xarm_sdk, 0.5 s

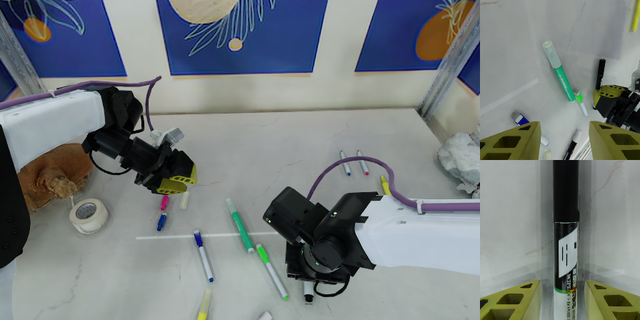R 258 -102 14, 25 -5 -97, -17 -99 1, 30. L 403 132 107, -10 -73 -67, -7 -67 74, 33. Camera 40 38 560, 68 -3 -73, -4 -100 0
right.set_servo_cartesian([257.7, -101.8, 14.0, 179.5, -14.6, -9.7])
right.set_gripper_position(271)
left.set_servo_cartesian([403.1, 131.6, 106.9, 132.1, 0.7, -7.2])
left.set_gripper_position(300)

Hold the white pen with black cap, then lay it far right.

right.set_servo_cartesian([257.9, -101.6, 14.0, 179.6, -14.6, -9.7])
right.set_gripper_position(0)
left.set_gripper_position(306)
